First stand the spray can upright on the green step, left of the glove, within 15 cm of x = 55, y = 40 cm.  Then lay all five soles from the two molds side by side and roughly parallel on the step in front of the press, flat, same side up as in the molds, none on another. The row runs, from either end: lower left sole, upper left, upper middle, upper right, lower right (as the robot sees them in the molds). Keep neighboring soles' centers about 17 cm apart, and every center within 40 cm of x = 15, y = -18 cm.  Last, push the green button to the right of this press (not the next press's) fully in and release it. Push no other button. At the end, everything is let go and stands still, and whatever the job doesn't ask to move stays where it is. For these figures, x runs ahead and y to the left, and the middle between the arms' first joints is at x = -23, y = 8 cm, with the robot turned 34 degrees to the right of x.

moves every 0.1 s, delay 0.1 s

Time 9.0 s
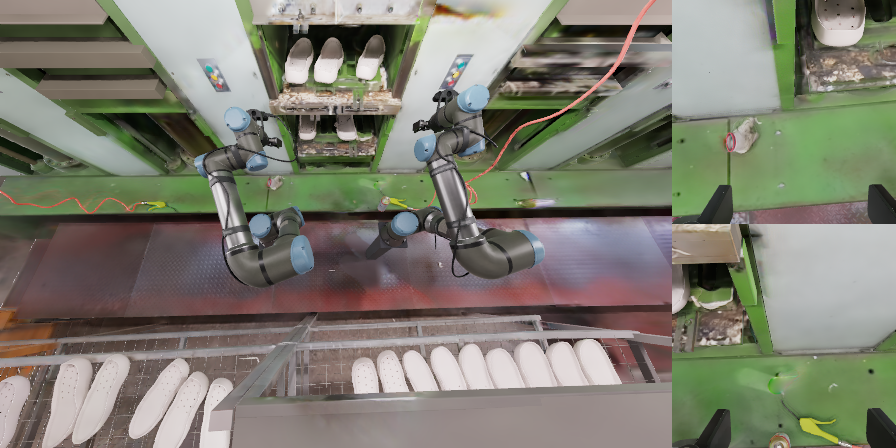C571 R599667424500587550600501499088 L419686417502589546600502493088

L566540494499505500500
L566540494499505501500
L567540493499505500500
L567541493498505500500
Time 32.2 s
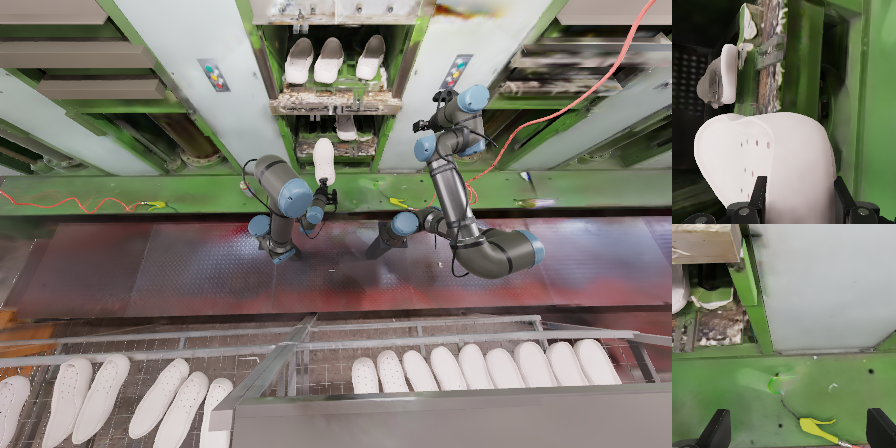C571 R599667424500587550600501499088 L485742401517546587508587452044

L535559470500503500490
L529568485500505500490
L526571492500506500490
L525573502499507501490
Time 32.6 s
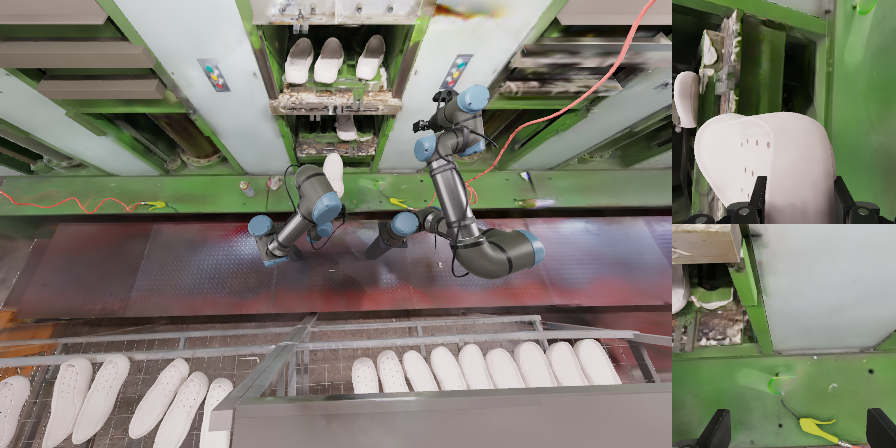C571 R599667424500587550600501499088 L498763391520546586507587452044

L526572504499507501490
L533568508500506501490
L539564510500505500490
L549556513500504500490
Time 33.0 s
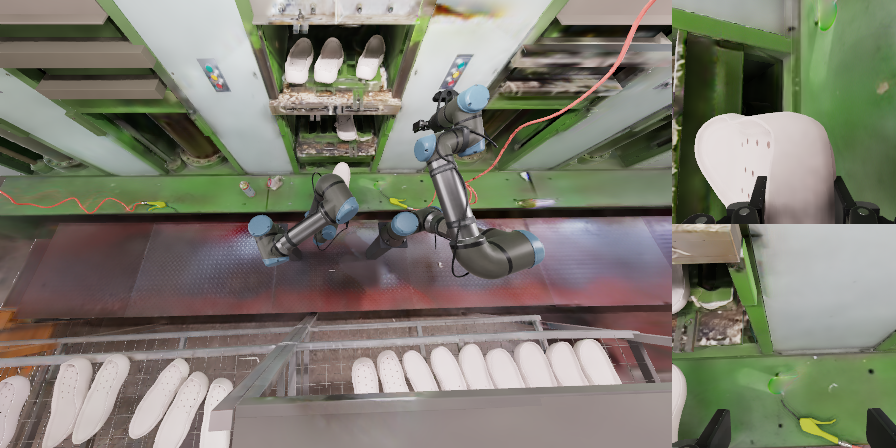C571 R599667424500587550600501499088 L509788393527547584502587451044

L554551515500503500490
L561541516
L563534518
L566528519
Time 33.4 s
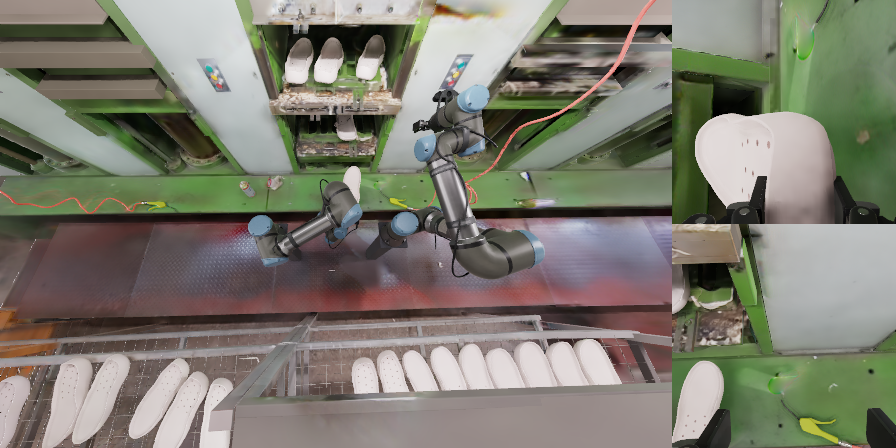C571 R599667424500587550600501499088 L530805399530546583501587451044

L567527519
L566527518
L565527518499499501490
L554529515498498501490
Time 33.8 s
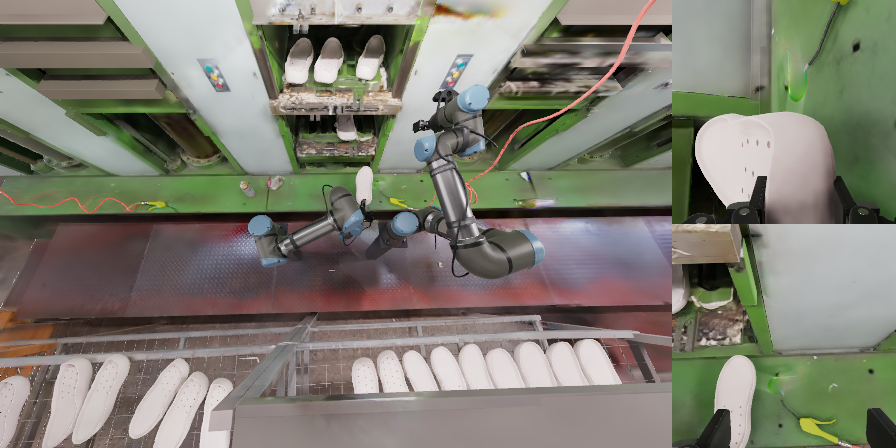C571 R599667424500587550600501499088 L554815406530546583501587451044

L546531512498497501490
L531534507497496501490
L524534505497495501490
L513529503497495501490
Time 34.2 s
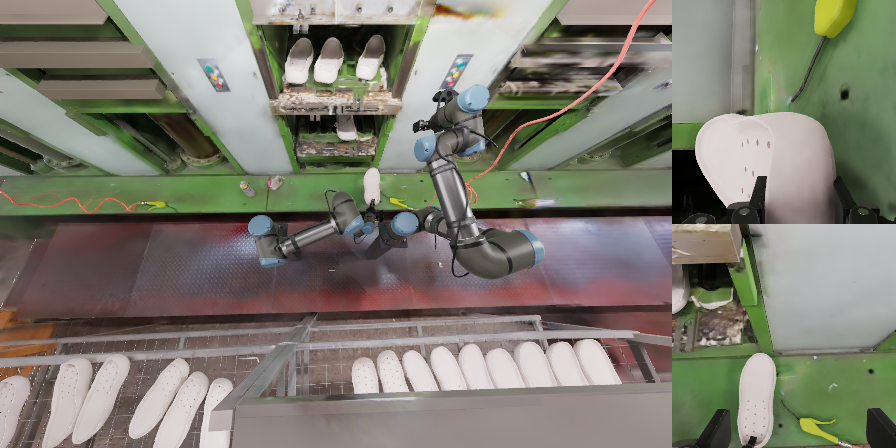C571 R599667424500587550600501499088 L571825410526549583502586449043

L509523502498497501490
L503516500
L501513499498499501490
L500510499
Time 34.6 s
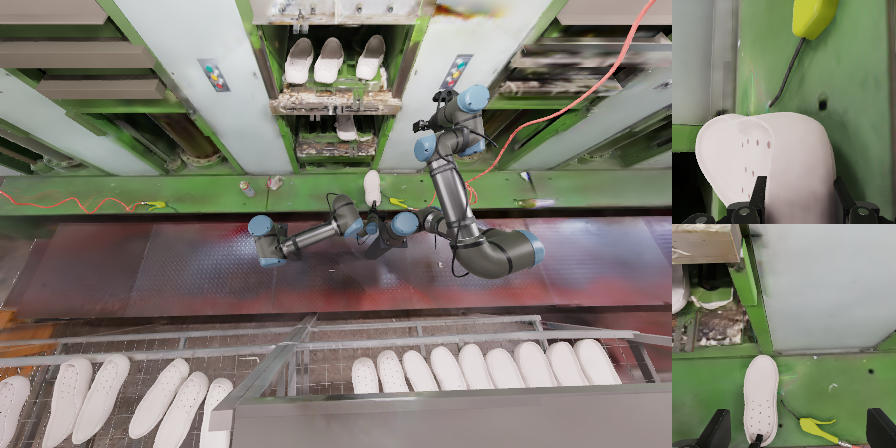C571 R599667424500587550600501499088 L574832411523551583503585447043

L499509499
L499506500
L499505499
L499503500
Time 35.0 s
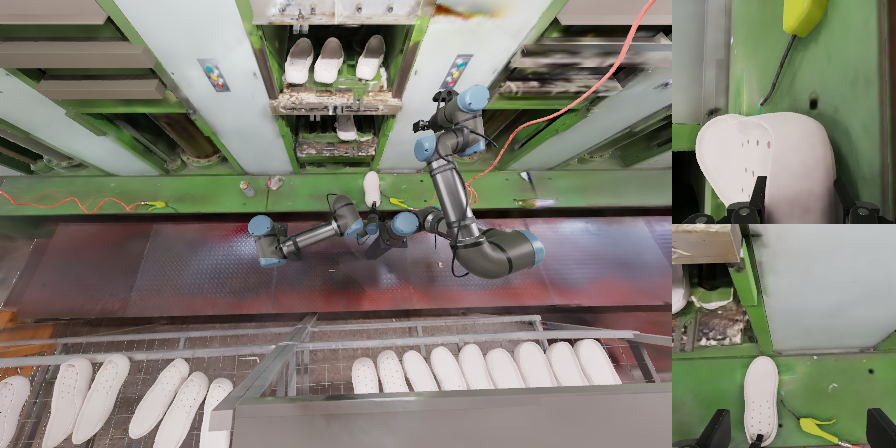C571 R599667424500587550600501499088 L574835411522552582503584446043

L499503500
L498503499
L498502499
L499502500
hold
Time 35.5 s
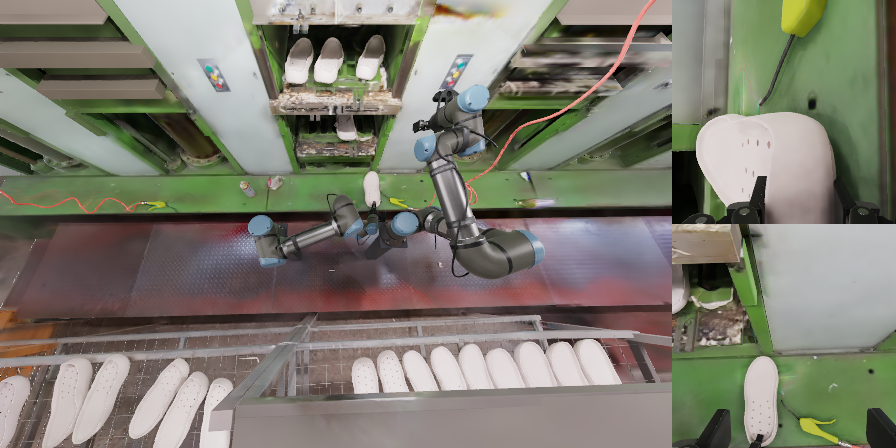C571 R599667424500587550600501499088 L574835411522552582503584446043

hold
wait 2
L499500500499500500519
L499500500499500500519
L500500500500500500519
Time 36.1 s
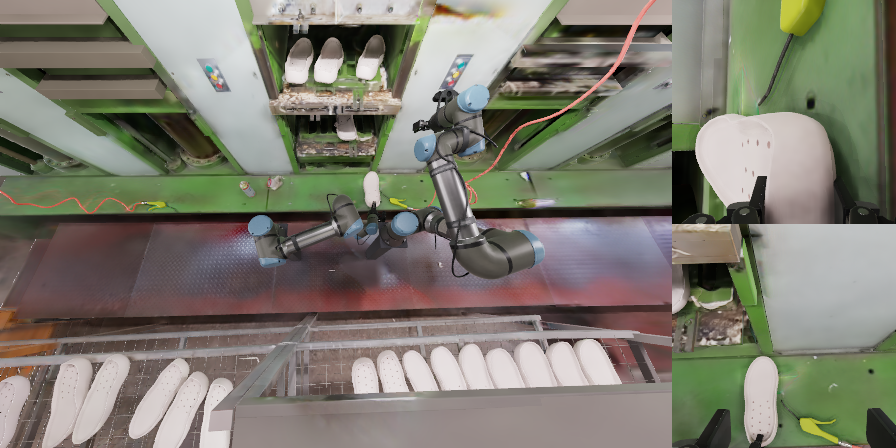C571 R599667424500587550600501499088 L574836411522553582503584445047

L502498500501500500511
hold
hold
hold
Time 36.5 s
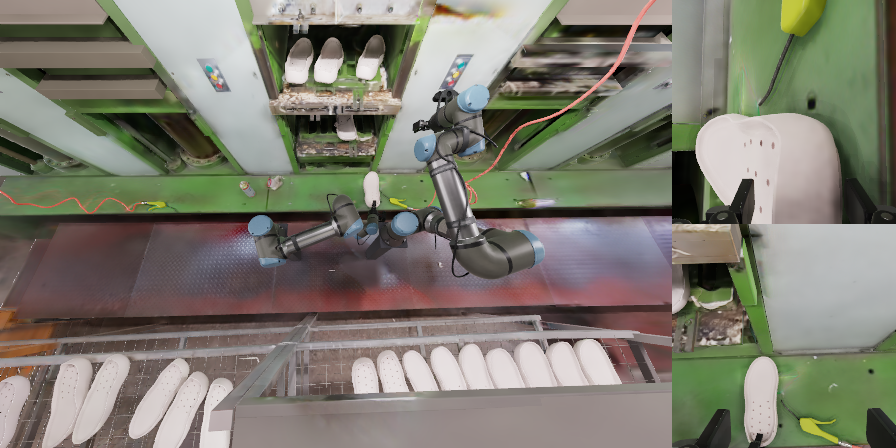C571 R599667424500587550600501499088 L574835411522553582503584446062

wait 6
L496495493500501500500
L492491487500503500500
L478483482499504502500
L468479483499504504500
L451473488498504507500
